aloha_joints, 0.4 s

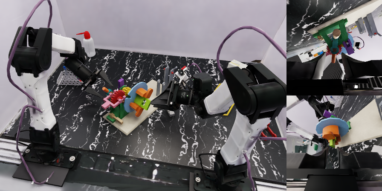R joints 24 92 26 47 -51 43, 245 -40 112, 24 95 -21, 48 -30 -83, 33. L joints 3 108 71 -66 49 -41, 273 174 114, -12 -76 -64, 78 -47 41, 58. Camera -351 -97 716, 71 13 -69, 18 -98 0
[0.047, 1.889, 1.235, -1.155, 0.854, -0.721, 0.64, 0.416, 1.602, 0.453, 0.818, -0.890, 0.755, 0.37]

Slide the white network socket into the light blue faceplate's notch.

[0.084, 1.824, 1.445, -1.353, 0.670, -0.849, 0.65, 0.272, 1.324, 0.529, 0.181, -0.875, 0.501, 0.37]
